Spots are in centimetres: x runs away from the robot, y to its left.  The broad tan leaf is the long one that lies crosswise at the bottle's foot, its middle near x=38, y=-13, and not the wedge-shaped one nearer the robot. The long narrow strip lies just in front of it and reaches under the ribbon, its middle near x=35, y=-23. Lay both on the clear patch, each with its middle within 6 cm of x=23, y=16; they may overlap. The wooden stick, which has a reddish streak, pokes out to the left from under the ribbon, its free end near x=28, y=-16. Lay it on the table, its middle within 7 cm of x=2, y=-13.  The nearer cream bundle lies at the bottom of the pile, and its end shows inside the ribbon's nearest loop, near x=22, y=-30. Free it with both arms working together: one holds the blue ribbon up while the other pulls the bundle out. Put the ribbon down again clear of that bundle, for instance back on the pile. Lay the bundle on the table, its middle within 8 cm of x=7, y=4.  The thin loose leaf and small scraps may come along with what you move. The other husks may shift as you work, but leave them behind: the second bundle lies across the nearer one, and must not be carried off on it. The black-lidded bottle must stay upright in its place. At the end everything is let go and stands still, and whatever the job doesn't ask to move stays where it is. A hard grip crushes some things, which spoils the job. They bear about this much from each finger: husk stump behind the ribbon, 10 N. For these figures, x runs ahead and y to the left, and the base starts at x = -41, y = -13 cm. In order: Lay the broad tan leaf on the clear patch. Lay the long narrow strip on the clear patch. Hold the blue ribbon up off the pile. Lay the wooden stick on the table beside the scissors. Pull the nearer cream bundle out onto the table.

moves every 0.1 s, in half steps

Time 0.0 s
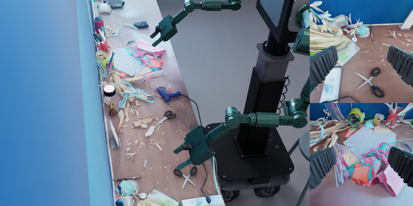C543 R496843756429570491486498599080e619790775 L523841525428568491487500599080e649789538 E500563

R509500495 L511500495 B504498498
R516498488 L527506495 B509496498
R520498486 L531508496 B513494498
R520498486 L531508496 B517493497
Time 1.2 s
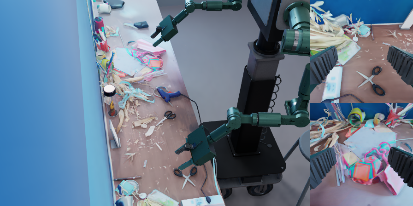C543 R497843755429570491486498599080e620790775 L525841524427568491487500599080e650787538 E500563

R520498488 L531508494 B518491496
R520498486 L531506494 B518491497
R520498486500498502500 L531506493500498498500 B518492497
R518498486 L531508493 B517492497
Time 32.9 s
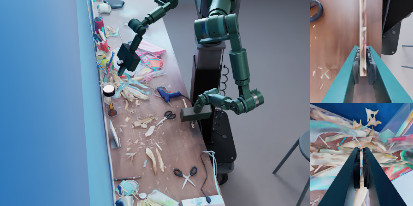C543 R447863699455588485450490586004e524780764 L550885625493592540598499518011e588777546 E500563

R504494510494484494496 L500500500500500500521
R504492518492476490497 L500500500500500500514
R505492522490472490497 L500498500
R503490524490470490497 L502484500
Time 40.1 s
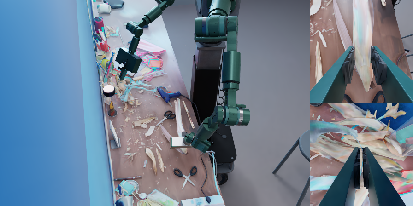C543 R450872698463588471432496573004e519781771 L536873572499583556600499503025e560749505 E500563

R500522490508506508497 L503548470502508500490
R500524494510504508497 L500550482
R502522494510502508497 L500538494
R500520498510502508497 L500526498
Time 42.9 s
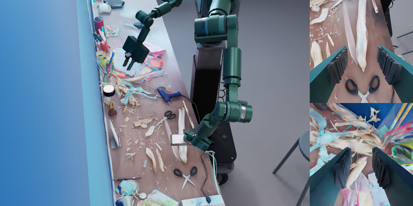C543 R458855706455587480436485575030e531786779 L536861567500582557600499501046e559737498 E500563

hold
hold
hold
hold
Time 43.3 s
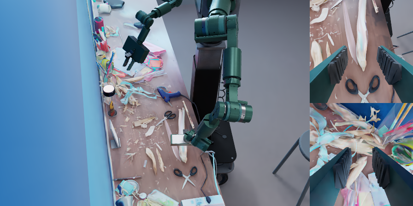C543 R458855706455587480436485575030e531786779 L536861567500582557600499501046e559737498 E500563

hold
hold
hold
hold
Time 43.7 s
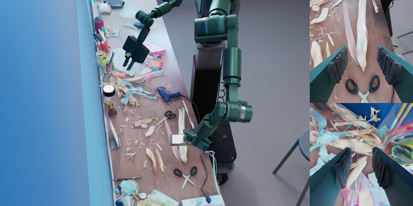C543 R458855706455587480436485575030e531786779 L536861567500582557600499501046e559737498 E500563

done
